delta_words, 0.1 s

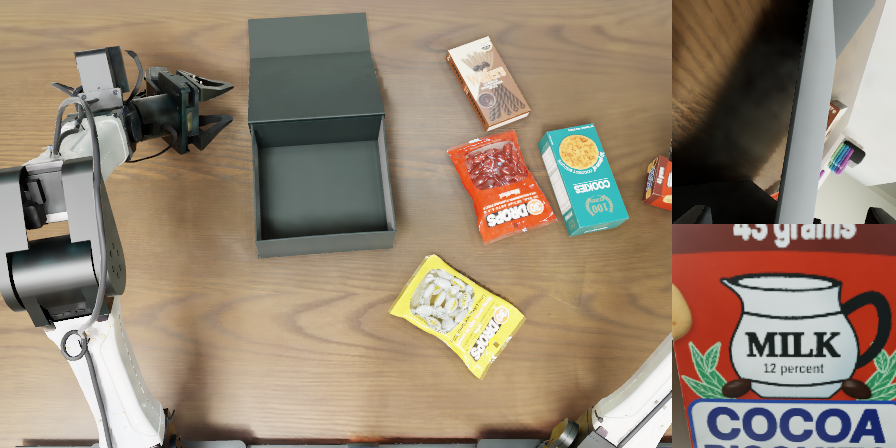R 563 861 353, -8 100 -2, 33 5 94, 89. L -151 828 473, 76 45 47, 13 -81 58, 48. Camera 903, 1 95 33, 100 -2 0

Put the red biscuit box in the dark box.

R left 6 down 3 near 1 tipaway 2 open 1 L open 1
